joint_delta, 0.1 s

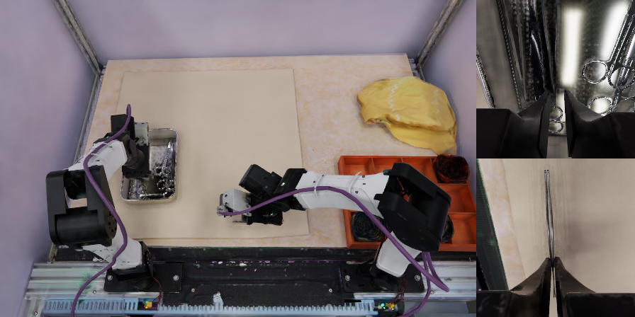R joints 62 97 57 -31 -8 -28, 149 -11 35, 1 36 -93, 100 1 2, 3. L joints 7 90 48 -29 2 4, 292 344 25, 33 2 -94, 5 -100 0, 13. Camera -162 27 960, 48 3 -88, 1 -100 -3

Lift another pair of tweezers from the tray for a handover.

R496515486507495498497 L501504492509501504499
